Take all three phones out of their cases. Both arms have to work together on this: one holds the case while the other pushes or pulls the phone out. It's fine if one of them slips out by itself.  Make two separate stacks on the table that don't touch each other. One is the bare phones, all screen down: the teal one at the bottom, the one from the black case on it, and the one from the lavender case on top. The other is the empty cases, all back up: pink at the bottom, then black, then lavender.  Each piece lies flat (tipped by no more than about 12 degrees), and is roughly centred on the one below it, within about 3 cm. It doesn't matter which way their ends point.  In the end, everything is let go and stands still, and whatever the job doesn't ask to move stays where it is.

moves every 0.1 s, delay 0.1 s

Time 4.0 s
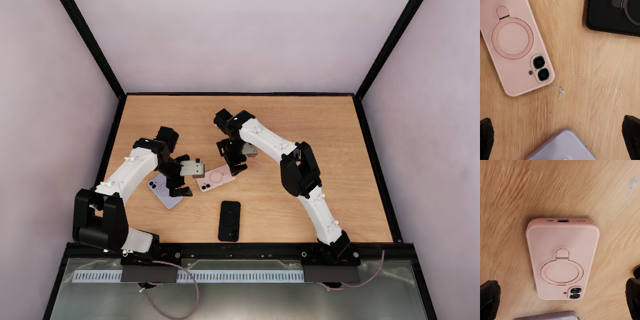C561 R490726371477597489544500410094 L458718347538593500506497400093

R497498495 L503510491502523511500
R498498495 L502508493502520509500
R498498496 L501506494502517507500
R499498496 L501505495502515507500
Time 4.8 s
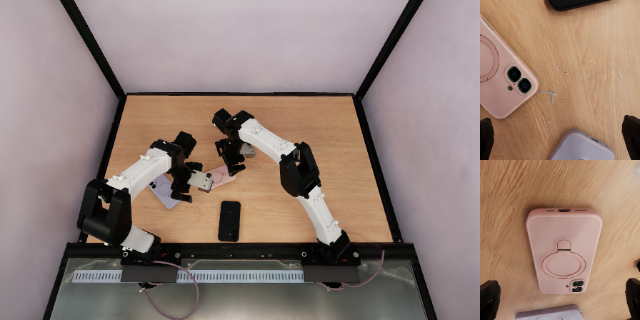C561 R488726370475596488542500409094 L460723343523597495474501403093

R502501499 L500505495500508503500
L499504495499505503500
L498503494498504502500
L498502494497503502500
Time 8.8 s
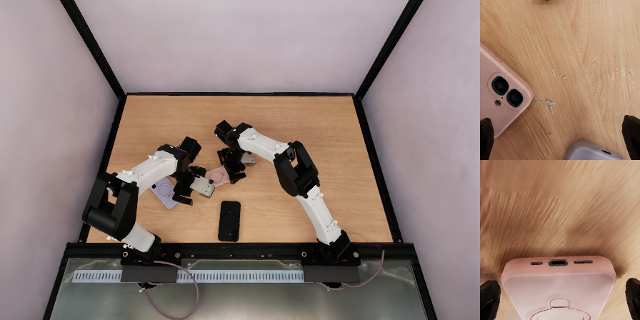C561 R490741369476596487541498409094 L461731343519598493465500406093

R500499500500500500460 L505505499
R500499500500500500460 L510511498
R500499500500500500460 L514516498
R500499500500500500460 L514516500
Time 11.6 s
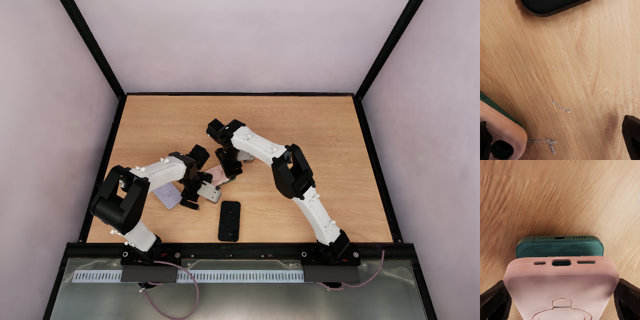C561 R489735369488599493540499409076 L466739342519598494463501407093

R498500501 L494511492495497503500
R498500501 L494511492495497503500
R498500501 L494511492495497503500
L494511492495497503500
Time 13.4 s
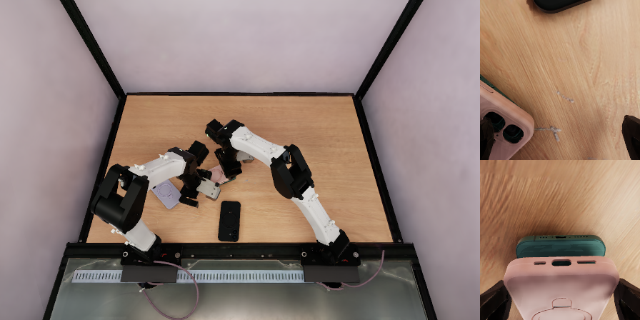C561 R489735370489599494541499409076 L464736343518598492464499407093

R500480501499500502490 L475460487
R502474499 L469464483
R504475497 L478475484500498500500
R504477495497500501490 L490486484499496501500
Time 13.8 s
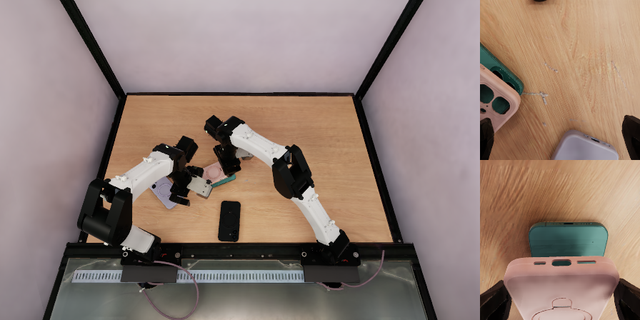C561 R488730371487599496541501409076 L458726341519598494466501406093

R516476492496499501490 L506495479498491502500
R527473491496498502490 L515498475499485503500
R540476490496498503490 L520497475500480503500
R550477490497498505490 L520495480502477503500
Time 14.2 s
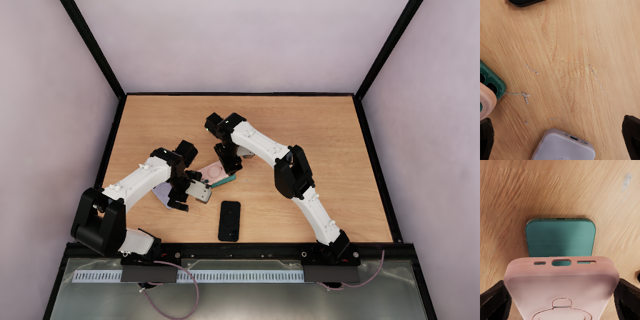C561 R492726369489599492542497409076 L460725333516598493470498405093

R551480492499497507490 L519496485503474503500
R532485496501497508490 L513497492502478502500
R529491497501496508490 L513497493503478501500
R530496496500496508490 L515496492503478501500
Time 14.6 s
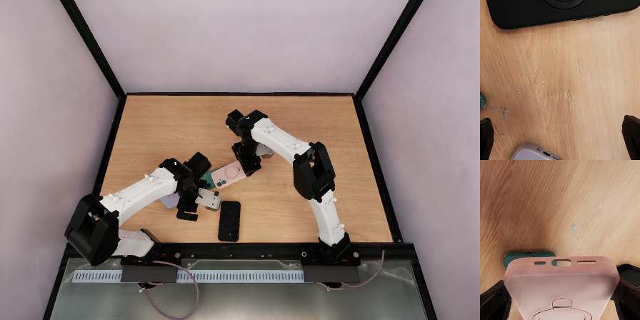C561 R506722367488599490541496409076 L465725327513599495483497401093

R539498492499495508490 L519496488503477501500
R533494496500497507490 L516496491503481500500
R532490497502496508490 L515496493503479500500
R532492495502495508490 L516496492503478500500
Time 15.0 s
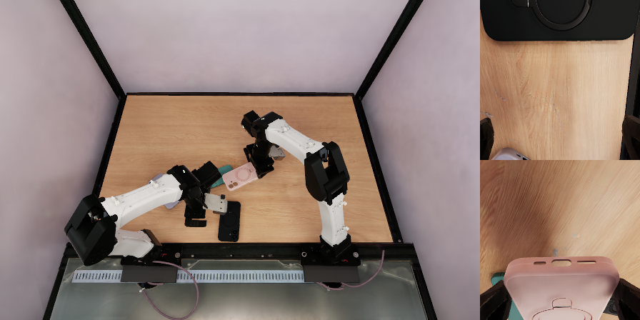C561 R517723365486598488543495410076 L469725322510599497497497400093

R540496489500495507490 L520496488503477501500
R533495492500497506490 L517496492503482500500
R533496494500497507490 L518496493503479500500
R533498492500495507490 L521496493502477500500
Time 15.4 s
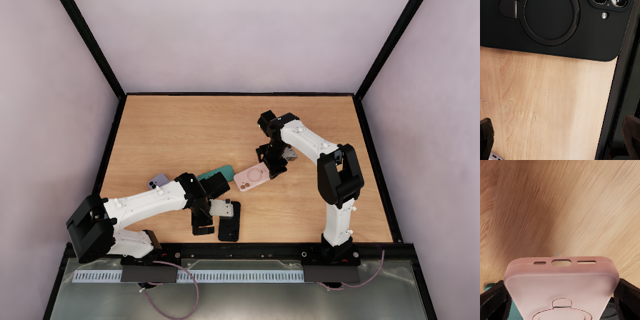C561 R528723364483598487545496411076 L473725316507600499510498401093

R536501488499495507490 L524495491502477500500
R531509491500496506490 L532493486502474500500
R519517493501496506490 L535492484503470500500
R506523494501496505490 L538493480502468501500
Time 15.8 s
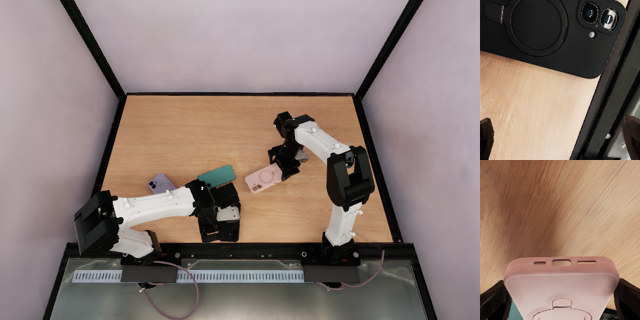C561 R539725363480597485546496411076 L479726311503600500526499403093

R501524496501497505490 L535494480502467501500
R499518499502499505490 L527494488501471500500
R499519499501499504490 L522494490501474500500
R500520498500500504490 L518493492501477500500
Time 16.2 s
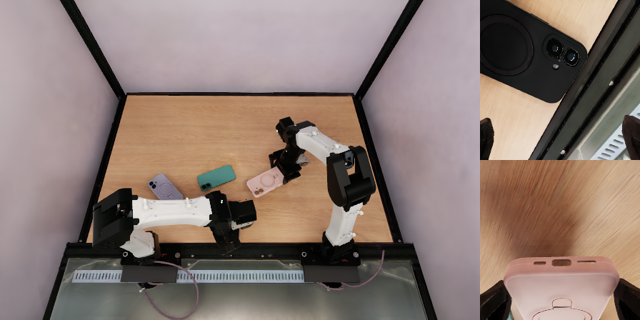C561 R539730362479597486549498413076 L488727303500600500546500411093

R501520497499500503490 L518493491501480500500
R501519496498500503490 L516493492501484500500
R501517495498500503490 L513493496501486500500
R501516495498500503490 L510493498501489499500
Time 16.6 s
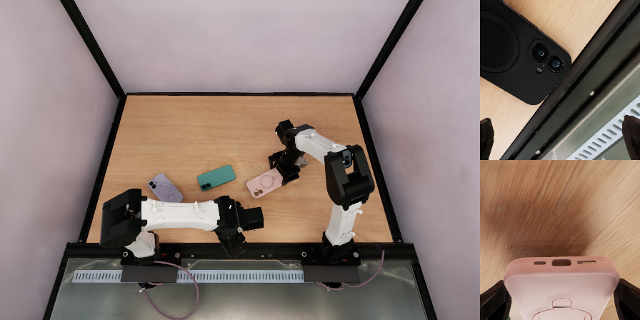C561 R539734363479597488549500413076 L492727300498600500559501419093

R502516494498500502490 L509494499501490499500
R502516494498500502490 L509494499501492499500
R502517494498500502490 L508494500501494499500
R502517494497500502490 L508493501501495498500
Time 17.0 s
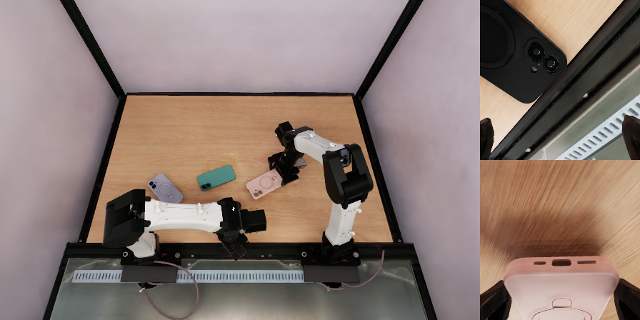C561 R539737363478597488549500413076 L493727299497600500564502423093

R502514494497500502490 L507493502501496498500
R502511493497500502490 L506493502501496498500
R502507493498500502490 L506493502501497498500
R502506493498500502490 L506493502501497498500
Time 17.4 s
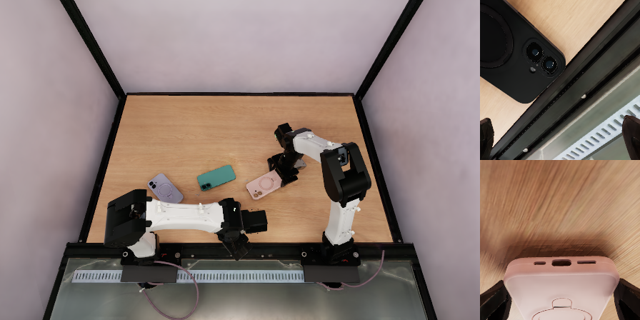C561 R539739363478597488549500413076 L494727299497600500565502424093

R503506492498500502490 L506493502501498498500
R503506492498500502490 L503496502
R502504493498500502490 L501498501
R502501496
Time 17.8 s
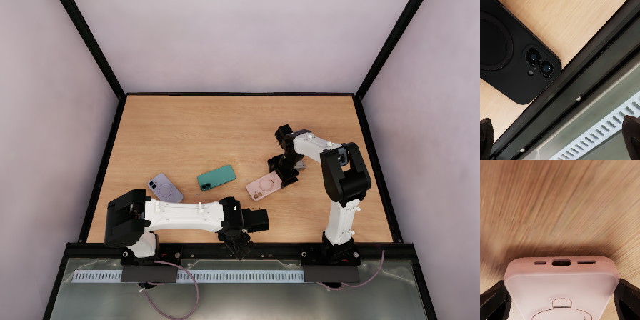C561 R539741362477596486549499413076 L495725299499600500567501425093

R501500497
R502500498
R502500498
R502501498
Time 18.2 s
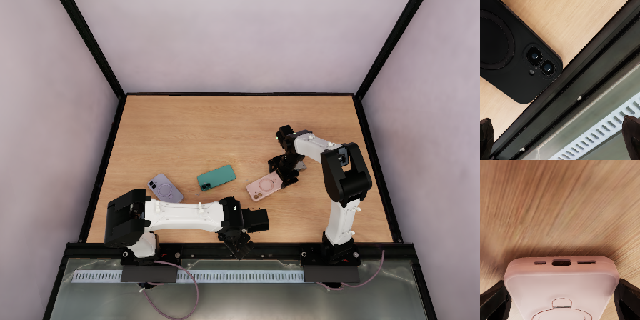C561 R539741362476596486549500413076 L495725299498600500567501426093

R501501498
R501501498
R501500498
R501500498
R501500498
R501500498
R501500498499500500518
R501500498499500500518
R501500498499500500518
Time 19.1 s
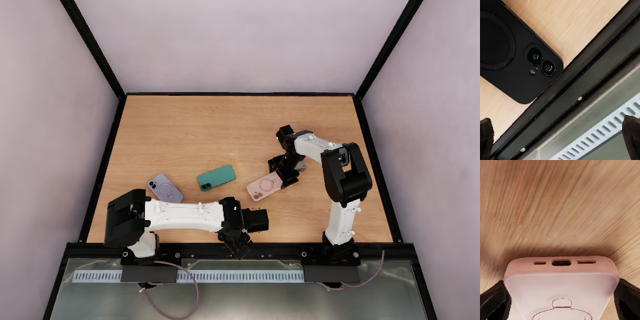C561 R539741361476596485549499413091 L495725299498600500567501426093

R499498502
R498497505
R498497505
R498497505
R498492505
R498487505
R498477505
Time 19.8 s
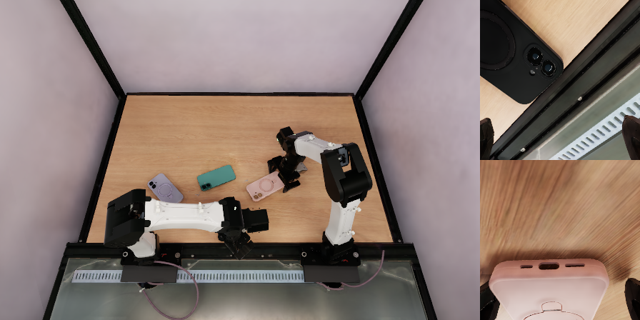C561 R540741360477596484549497413093 L495725299498600500567501426093

R498468506
R491464501503496501500
R484464496503492501500
R473474487502484500500
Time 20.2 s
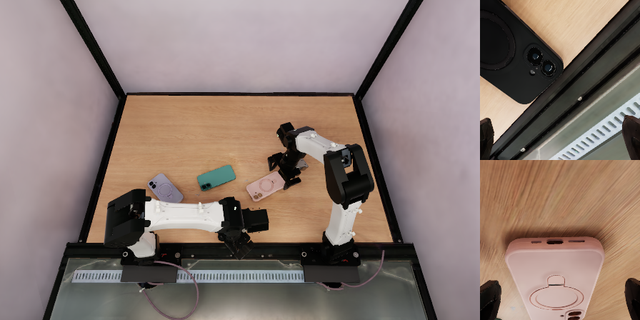C561 R539735360476596484550498413093 L495725299498600500567501426093

R464483480501478500500
R458489476501474500500
R459492476501474500500
R460495478501474500500
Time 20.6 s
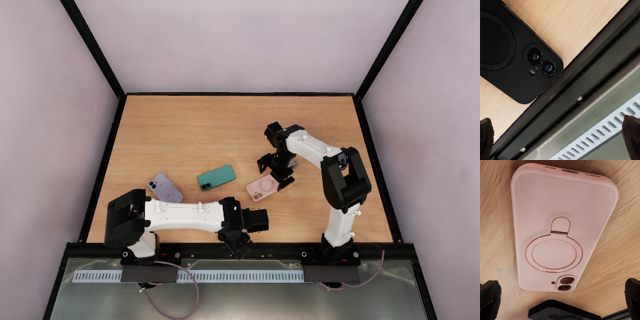C561 R529729355479596480566499425093 L495725299498600500567501426093

R461498478500474500500
R461500478500474499500
R461500477500474499500
R460499477500473499500
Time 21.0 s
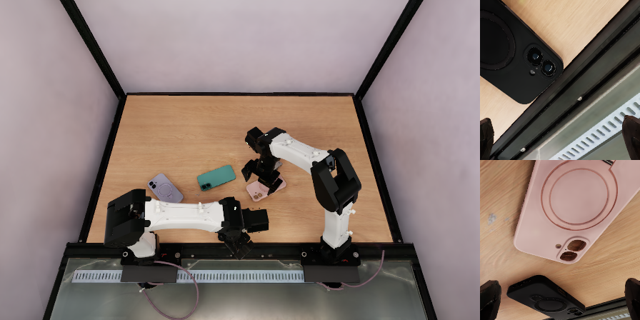C561 R517728348484596476583500444093 L495725299498600500567501426093

R461499477501473499500
R464500479501475499500
R469501481501477498500
R474501484500481498500
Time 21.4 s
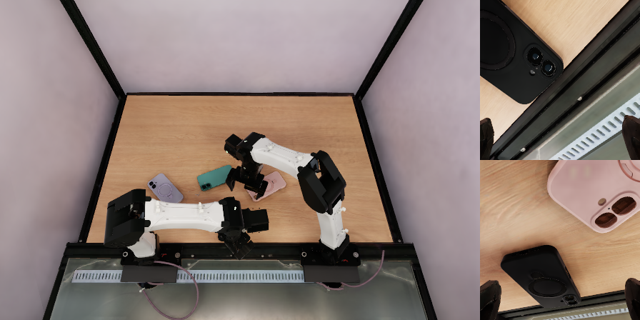C561 R505727341490596473594501467093 L495725299498600500567501426093

R479501487501484498500
R484502489500486498500
R487502490501488498500
R488502493501490499500
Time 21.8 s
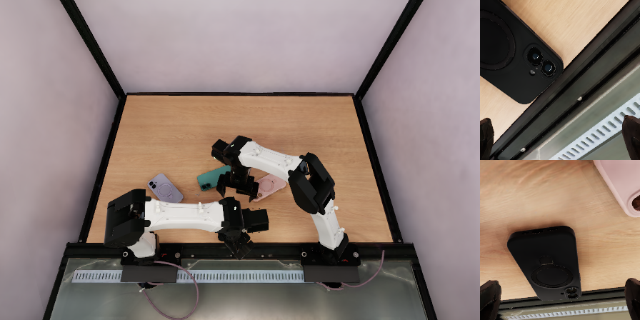C561 R499726337494596471598500481093 L495725299498600500567501426093

R489502493501491499500
R490502494501493499500
R489502495501493499500
R489503494501493499500
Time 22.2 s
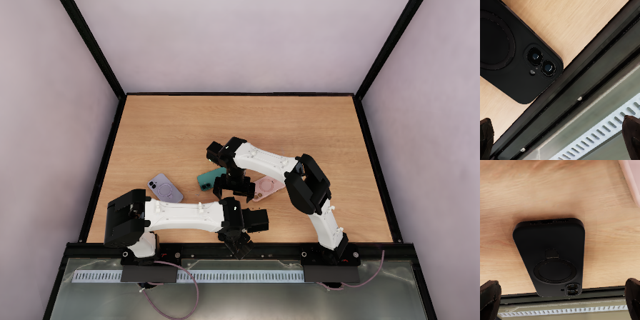C561 R496726335496596471599500488093 L495725299498600500567501426093

R490503495501493499500
R492504496501495499500
R494503497501496499500
R496503499501497499500
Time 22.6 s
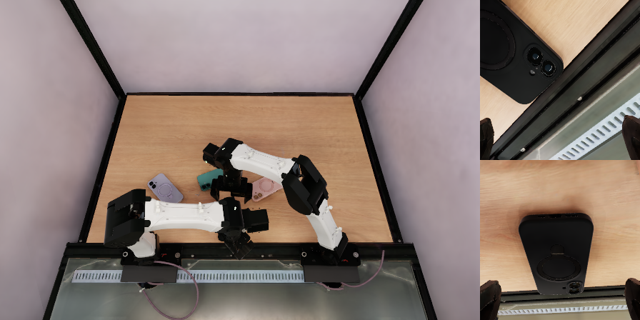C561 R494726334497596471600500492093 L495725299498600500567501426093

R496503499
R495503499
R495504499
R496503499
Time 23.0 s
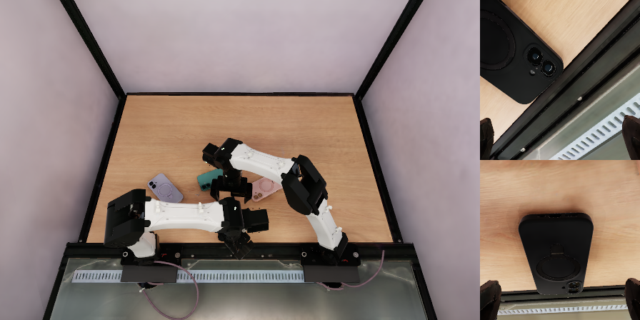C561 R494726334498596471600500493093 L495725299498600500567501426093

R498502499
hold
hold
hold
